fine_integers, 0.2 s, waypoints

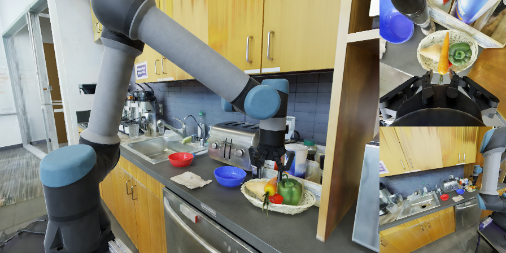R 519 -226 131, -1 1 -100, 41 -91 -1, 47. Camera -55 -538 416, 61 77 -19, 78 -63 -2
51926,-22627,13131,-30623,-6600,68,4680

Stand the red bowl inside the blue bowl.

49871,-21893,16199,-30752,-6603,-5,4720
